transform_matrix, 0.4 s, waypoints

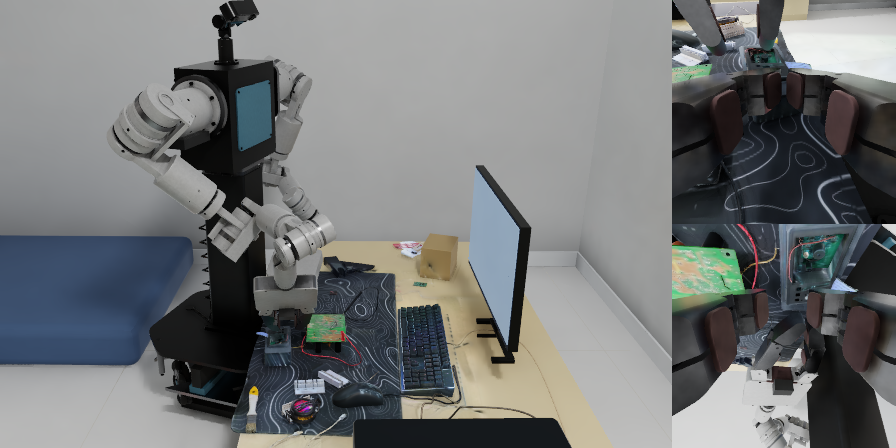R 270 -222 82, -27 59 -76, -92 -40 2, 52. L 213 -175 58, 12 -91 -39, -99 -12 -2, 20. Camera 940 -1678 962, -32 88 -34, 94 34 0
right matrix: 0.290 -0.918 -0.271 0.270 -0.702 -0.396 0.591 -0.222 -0.650 0.019 -0.759 0.082; gripper: 0.052
left matrix: 0.025 -0.993 0.117 0.213 -0.395 -0.117 -0.911 -0.175 0.918 -0.024 -0.395 0.058; gripper: 0.020

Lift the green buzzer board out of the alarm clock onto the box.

left matrix: 0.029 -0.993 0.116 0.212 -0.397 -0.118 -0.910 -0.175 0.918 -0.020 -0.397 0.066
